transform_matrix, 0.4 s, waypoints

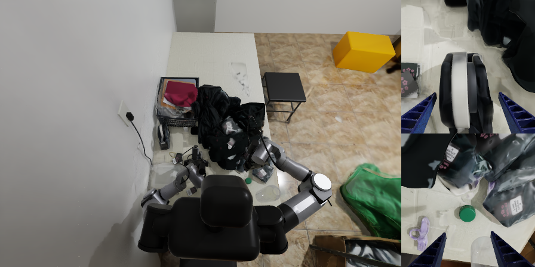R 311 -260 145, 0 0 -100, 26 -97 0, 60. L 379 87 104, 60 -1 -80, -1 -100 0, 86. Camera 8 45 1252, 44 2 -90, 3 -100 0
right matrix: 0.965 0.262 0.002 0.311 0.262 -0.965 -0.002 -0.260 0.001 0.003 -1.000 0.145; gripper: 0.060
left matrix: 0.797 -0.014 0.604 0.379 -0.011 -1.000 -0.010 0.087 0.604 0.001 -0.797 0.104; gripper: 0.086

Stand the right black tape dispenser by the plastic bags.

right matrix: 0.965 0.262 0.002 0.311 0.262 -0.965 -0.003 -0.261 0.001 0.004 -1.000 0.145
left matrix: 0.629 -0.019 0.777 0.405 -0.011 -1.000 -0.016 0.087 0.777 0.002 -0.629 0.159
